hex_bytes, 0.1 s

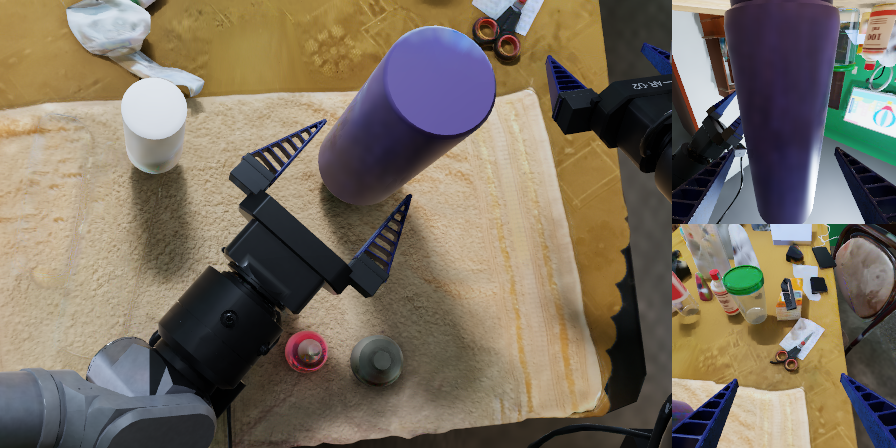R 404 666 303, -18 57 80, 98 1 21, 103. L 175 704 191, 64 -5 77, -77 0 64, 102. Camera 862, 21 96 19, 98 -21 0

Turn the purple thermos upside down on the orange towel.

8008008008008008000007EC7FD7A6800800800000
